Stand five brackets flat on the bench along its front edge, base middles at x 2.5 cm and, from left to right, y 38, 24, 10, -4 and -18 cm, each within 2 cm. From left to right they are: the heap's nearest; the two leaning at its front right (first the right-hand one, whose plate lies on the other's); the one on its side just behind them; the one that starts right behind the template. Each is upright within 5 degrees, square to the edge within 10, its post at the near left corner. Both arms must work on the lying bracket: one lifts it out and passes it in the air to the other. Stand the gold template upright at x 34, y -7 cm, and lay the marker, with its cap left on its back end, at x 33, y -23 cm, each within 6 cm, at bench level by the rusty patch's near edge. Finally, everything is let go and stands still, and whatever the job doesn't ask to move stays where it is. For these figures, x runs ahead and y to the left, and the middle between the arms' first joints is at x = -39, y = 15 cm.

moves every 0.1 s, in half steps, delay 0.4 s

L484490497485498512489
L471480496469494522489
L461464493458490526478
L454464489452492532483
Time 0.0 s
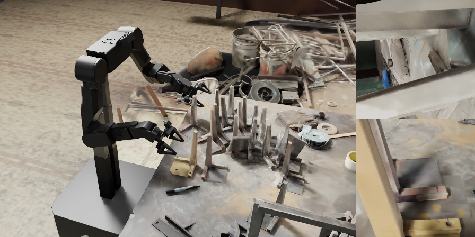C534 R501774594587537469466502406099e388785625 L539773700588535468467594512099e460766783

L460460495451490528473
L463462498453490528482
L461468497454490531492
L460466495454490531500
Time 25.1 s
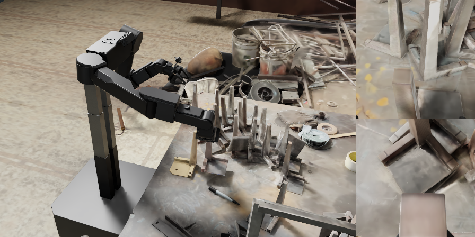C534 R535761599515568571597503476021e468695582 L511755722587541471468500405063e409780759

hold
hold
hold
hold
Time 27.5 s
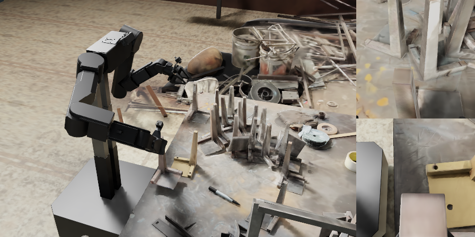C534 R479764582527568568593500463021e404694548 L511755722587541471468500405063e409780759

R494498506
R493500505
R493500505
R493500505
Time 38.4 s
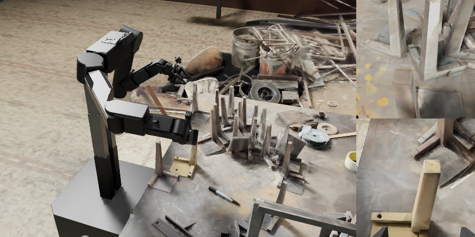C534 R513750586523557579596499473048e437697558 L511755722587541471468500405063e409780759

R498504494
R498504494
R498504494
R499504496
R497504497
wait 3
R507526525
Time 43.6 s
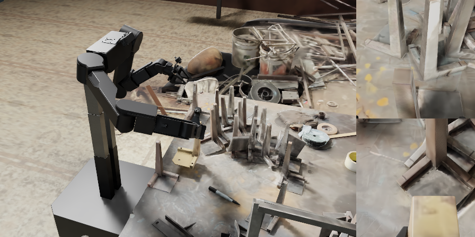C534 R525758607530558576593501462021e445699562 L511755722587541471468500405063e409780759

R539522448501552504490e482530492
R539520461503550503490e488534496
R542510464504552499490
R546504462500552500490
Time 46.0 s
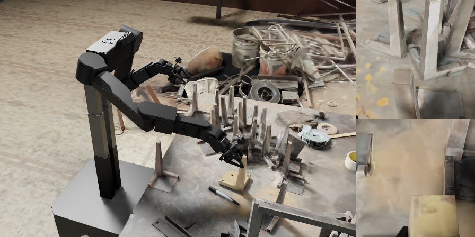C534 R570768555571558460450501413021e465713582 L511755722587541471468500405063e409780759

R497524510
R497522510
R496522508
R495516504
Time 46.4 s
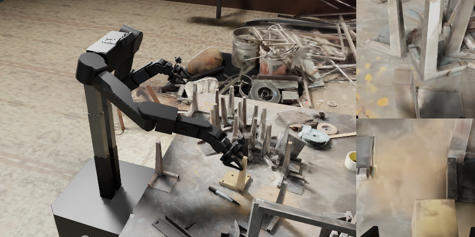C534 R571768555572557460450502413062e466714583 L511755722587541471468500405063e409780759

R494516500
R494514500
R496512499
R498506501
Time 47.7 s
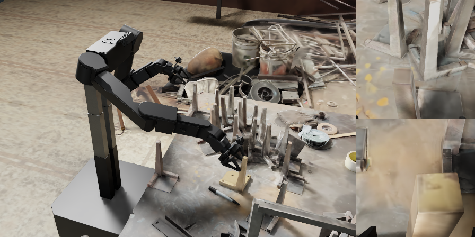C534 R568769558569559458448499415063e464715581 L511755722587541471468500405063e409780759

R449476618501462497490e455508469
R445474607501464497495e458510472
R441476602506468498494
R446462600501466496500
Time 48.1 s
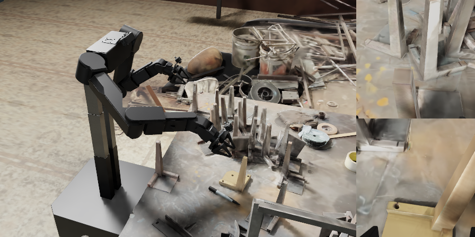C534 R559762575577557473467500406058e452714569 L511755722587541471468500405063e409780759

R445462602501464496500
R443468603501464497500
R444466599499468498500
R446464598499468496500
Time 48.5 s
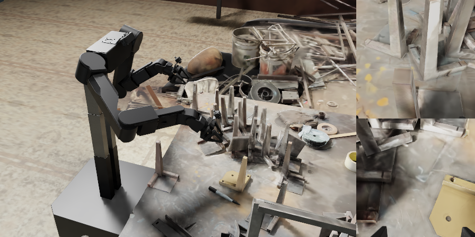C534 R549760597582557492490500400048e446715565 L511755722587541471468500405063e409780759

R448458599501470496500e496504499
R447460595501472496500e501508502
R455466588505476496500
R459474582503480497500
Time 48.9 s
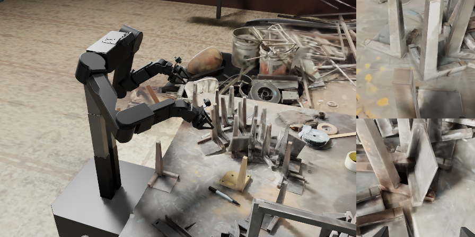C534 R538756618581557512514500401047e444714564 L511755722587541471468500405063e409780759

R473476563501484497500
R477484549501486497500
R490486519
R495488510
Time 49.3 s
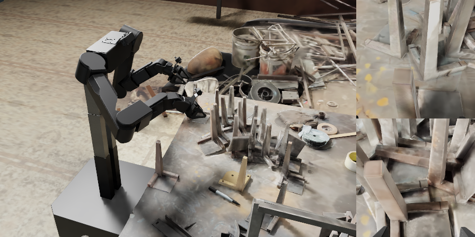C534 R530751634579556524529499404047e445715564 L511755722587541471468500405063e409780759

R498490505
R498490505
R498490505
R498490505
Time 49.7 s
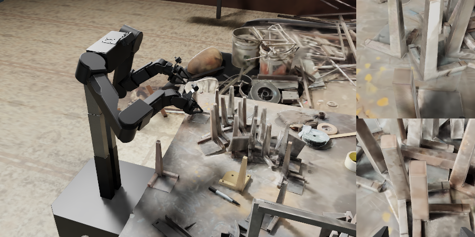C534 R526750641577556529535500406047e446715565 L511755722587541471468500405063e409780759

R499490504
R501492502
R500494500
hold
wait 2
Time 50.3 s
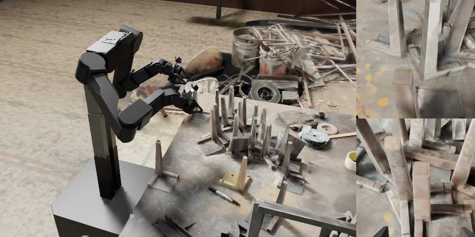C534 R526749641577556530536500407047e446715565 L511755722587541471468500405063e409780759

hold
R524522508
R549546519501498502500
R568572523500500506500
R571584515501502508500
R561580506501504508500
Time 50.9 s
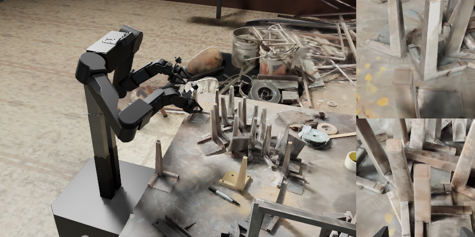C534 R526749642578555530537500407047e447715566 L511755722587541471468500405063e409780759

R553568500500506506500e524538538
R538550499499506504500e516530528
R528538501501506504500
R518516496
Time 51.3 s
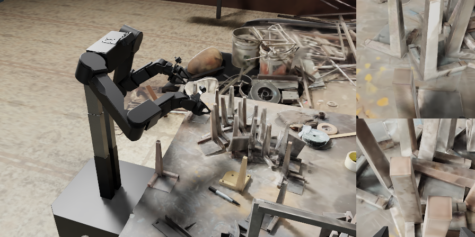C534 R538757649577554534540500409047e454719573 L511755722587541471468500405063e409780759

R510512492
R506508492500504500460
R504508494501502502460
R503508497501502502468
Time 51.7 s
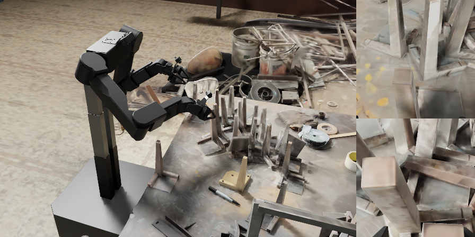C534 R544765650576556533539501408047e458723578 L511755722587541471468500405063e409780759

R503508497501502502480
R501508497501502502480
R501506497500502500480
R494488496
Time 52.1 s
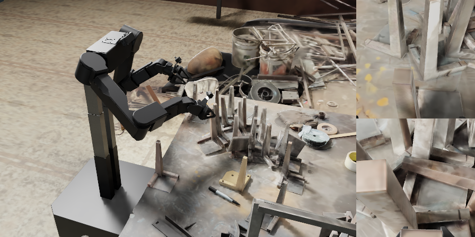C534 R545765650576556533539501408021e459723578 L511755722587541471468500405063e409780759

R490468489
R488452483
R490436483
R499428479501500491490
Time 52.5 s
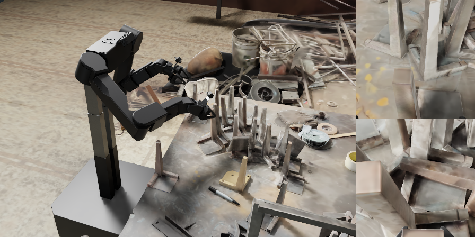C534 R545765649576556532538501408021e458723578 L511755722587541471468500405063e409780759

R507424483502500489490
R509436488502500489490
R507448491501498491490
R507456491501500491490
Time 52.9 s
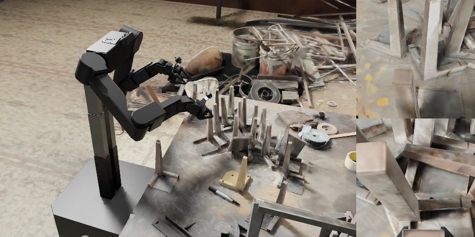C534 R541765648573561532538503408021e457722577 L511755722587541471468500405063e409780759

R510454488501502491490e492490490
R509454490500500489490
R509456490500500489490
R502474495
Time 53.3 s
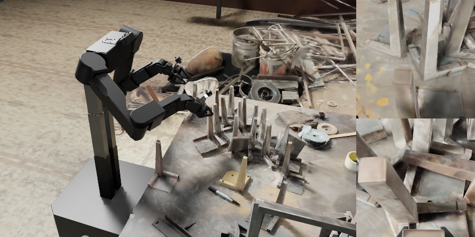C534 R541761648573560533539503408021e457720575 L511755722587541471468500405063e409780759

R503482497
R504486499
R501490497
R501494497
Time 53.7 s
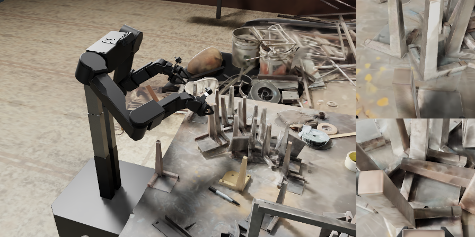C534 R542758647575558532538502408021e456720575 L511755722587541471468500405063e409780759

hold
hold
hold
R479500524498490501490
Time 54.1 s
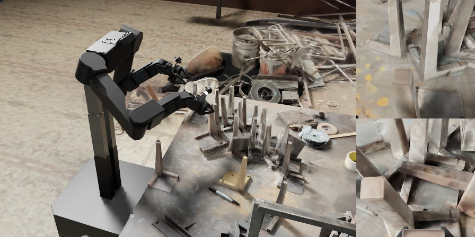C534 R542756647575557533538502408021e456719574 L511755722587541471468500405063e409780759

R456502550497478503490
R432506577497464503490
R422514590496458506490
R420520590492456507490
R426520590492454507490e514510516
R434520594494452506490e525512527
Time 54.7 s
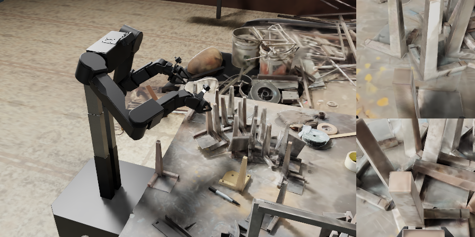C534 R538755652572558539547501412021e456719574 L511755722587541471468500405063e409780759

R440518606498452507490
R453522602496454508490
R469524581494460508490
R490526555494470506490
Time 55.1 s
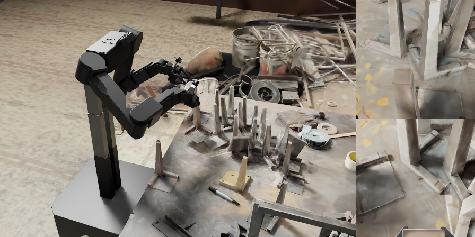C534 R523757667555563555572498431021e458717575 L511755722587541471468500405063e409780759

R498528541493476505490
R499538528496488506490
R500546519498496505490e508528523
R496548512e501534515
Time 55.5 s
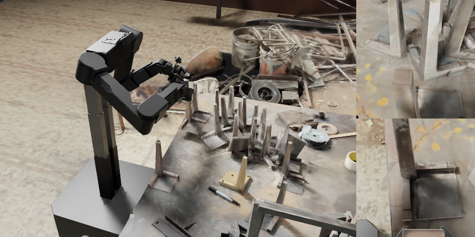C534 R513758685532565569591498459021e464717582 L511755722587541471468500405063e409780759

R493550511503500508490
R494542513502500506490
R494540513
R490536514500500506540
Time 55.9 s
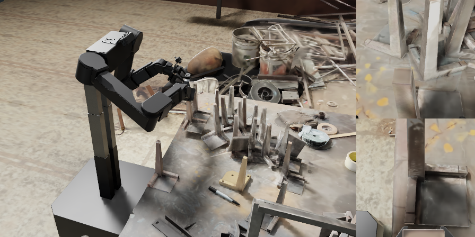C534 R514763688526568569594497467021e468716586 L511755722587541471468500405063e409780759

R488528515500498506540
R488524513500498506537
R489526510498498507517
R489526510498500507500
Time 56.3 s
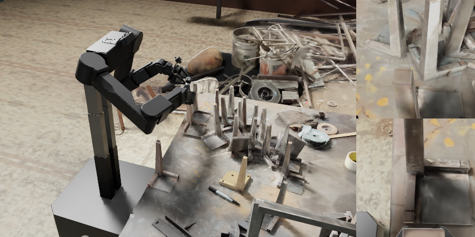C534 R514767688527567569594497466024e467720586 L511755722587541471468500405063e409780759

R491524510498500507500
R489522506498498505500
R494520500
R494518500
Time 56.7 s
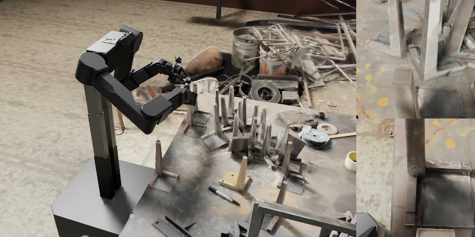C534 R514767689526566570594498467063e467720587 L511755722587541471468500405063e409780759

R496512501
R496504501
hold
hold
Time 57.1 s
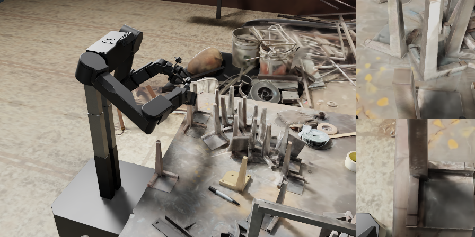C534 R514768690526567570594498467063e467721588 L511755722587541471468500405063e409780759

hold
R496482476502504499500
R492462454502508499500
R509448425507528495494
R538440404509546488494
R544438404510550488486
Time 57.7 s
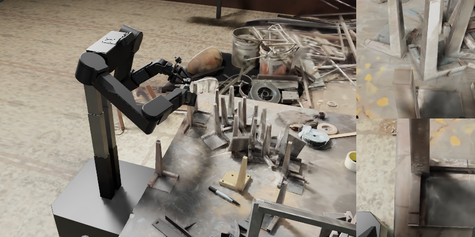C534 R513769690525567570594499467063e467721587 L511755722587541471468500405063e409780759

R539442412513550489490e443520454
R541442418513548489494e452524466
R543442417513550489500
R540446426509540488500
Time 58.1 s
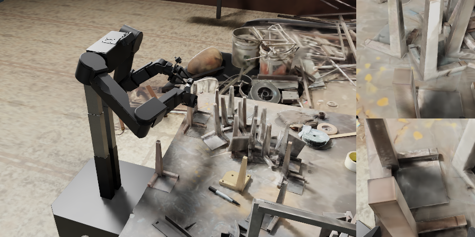C534 R518762676543564564584499445055e460720578 L511755722587541471468500405063e409780759

R532454440506530492500
R524468453504522494500
R515474465502514495500
R506484475501508496500
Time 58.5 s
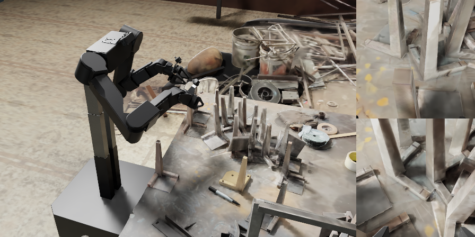C534 R528752659567556548559500419046e452723573 L511755722587541471468500405063e409780759

R502488482
R501488485
R500488487
R502488487
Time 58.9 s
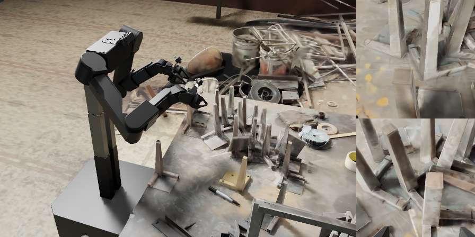C534 R532748653574554541548501412046e451723572 L511755722587541471468500405063e409780759

R502488487
R500492489
R500496494
hold
hold
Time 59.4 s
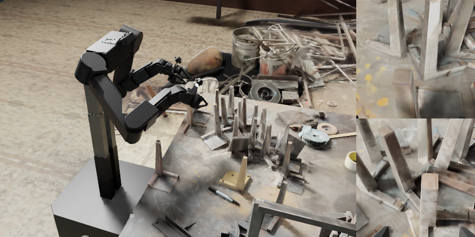C534 R532747652575553540547500412046e451723572 L511755722587541471468500405063e409780759

hold
R520524510
R543550521501500502500
R561580527501502508500
R565592538501500508500
R556580533500500506500
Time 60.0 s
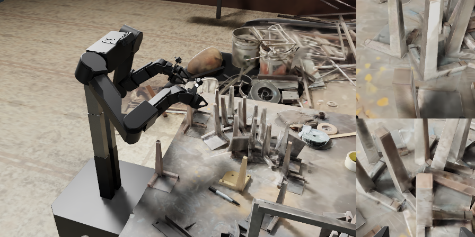C534 R533747651576552540547499412046e451724572 L511755722587541471468500405063e409780759

R552568522498502507500
R538546518
R528534520e520518533
R512522517e510514522
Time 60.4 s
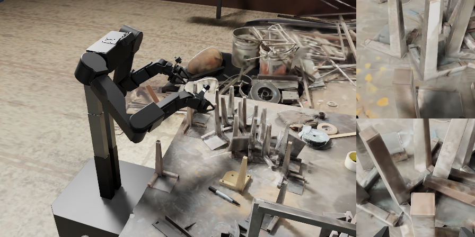C534 R543757656575552541547501412046e456727578 L511755722587541471468500405063e409780759

R505516513
R503506509501500502460
R505504509501500502460
R505504509501500502469
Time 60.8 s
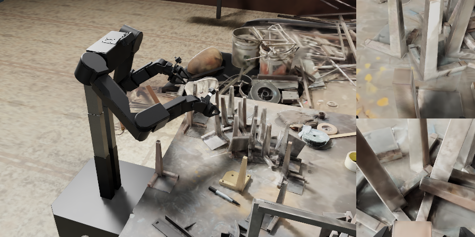C534 R549764658575553540547501412046e460730584 L511755722587541471468500405063e409780759

R505504507500500500480
R502504506500500500480
R501504504501500502480
R492482501
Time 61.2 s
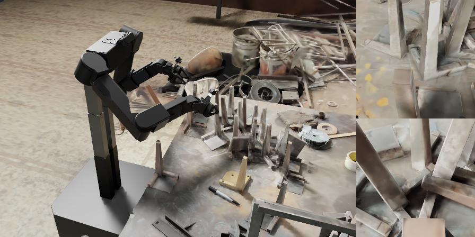C534 R550765659574553540547501412021e460731584 L511755722587541471468500405063e409780759

R485462499
R478452497
R478436499501496496490
R487430494500496489490
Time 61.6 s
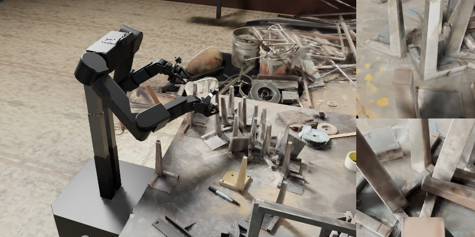C534 R550765659575554540546501411021e460731585 L511755722587541471468500405063e409780759

R495428493502498489490
R501440496503498490490
R502450499503498490490
R505456496502500489490
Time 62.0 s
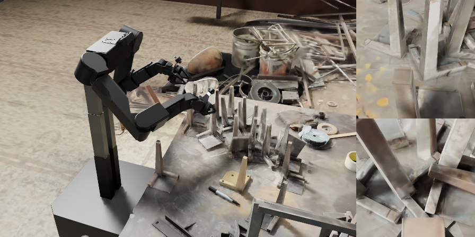C534 R545764659571558539546503411021e460730584 L511755722587541471468500405063e409780759

R505456496502498489490
R503458497501498491490
R504458494501498491490
R505464496502500493490
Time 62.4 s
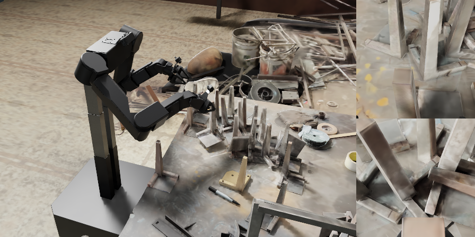C534 R545761659572558539546503411021e459729582 L511755722587541471468500405063e409780759

R504478499
R499494503
hold
hold
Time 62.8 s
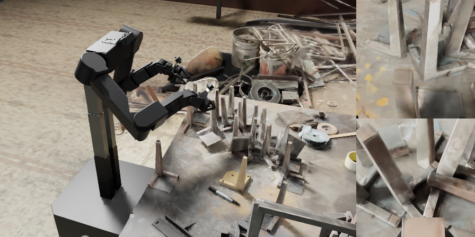C534 R545757658573556540547502412021e459728582 L511755722587541471468500405063e409780759

hold
R465506498496484501490
R428510496495470504490
R399518485491458505490
R390524484487450507490
R389522487488448508490
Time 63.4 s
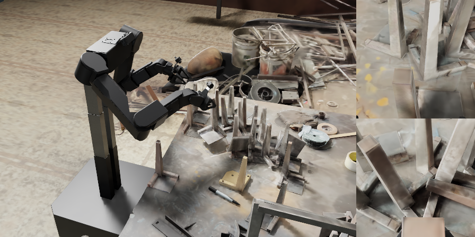C534 R544755659573555542549502413021e458727580 L511755722587541471468500405063e409780759

R394518489490450508490e454480461
R407514489489456506490e462488471
R418514489492462507490
R435514491496470506490
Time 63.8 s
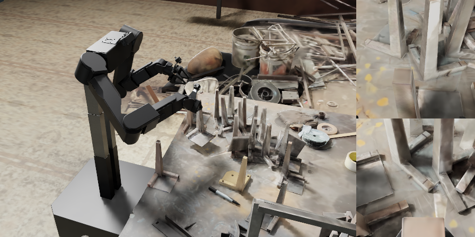C534 R524758657553560560575499434021e449722570 L511755722587541471468500405063e409780759

R449514493495476504490
R471526496495486504490
R484536497497494503490
R493544498
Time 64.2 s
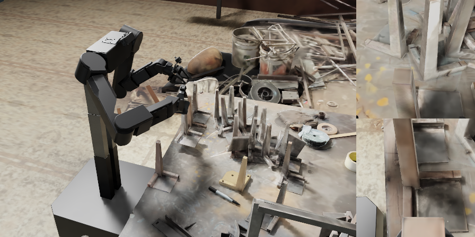C534 R505760656529566570593499462021e442719564 L511755722587541471468500405063e409780759

R497550497500502506490
R497552497498502507490
R497550497498502507490
R497534499500502506540
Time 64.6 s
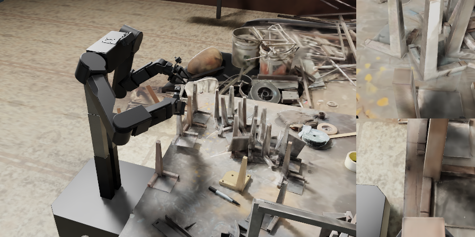C534 R500762655523567571596497472021e441717563 L511755722587541471468500405063e409780759

R496524501500500506540
R496522501499500504537
R496524501499502504517
R496524501498500505500
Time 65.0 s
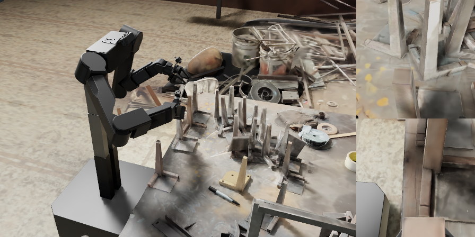C534 R500768654523567570596498471023e440720563 L511755722587541471468500405063e409780759

R496526499498500507500
R496522501
R496518501
R494512502
